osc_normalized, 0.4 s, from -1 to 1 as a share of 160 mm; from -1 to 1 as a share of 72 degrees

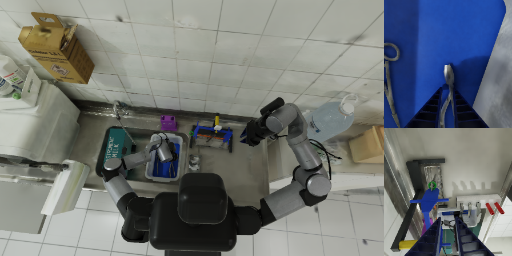R 355 -236 425, 1 23 -97, -100 9 1, 24. L 324 154 26, 6 -5 -100, 12 -99 6, 18. Camera 53 12 1326, 37 0 -93, 2 -100 1

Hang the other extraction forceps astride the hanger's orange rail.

[0.000, 0.000, 0.000, 0.000, 0.000, 0.000, 0.54, 0.003, -0.001, -0.028, 0.000, 0.000, 0.000, 0.66]
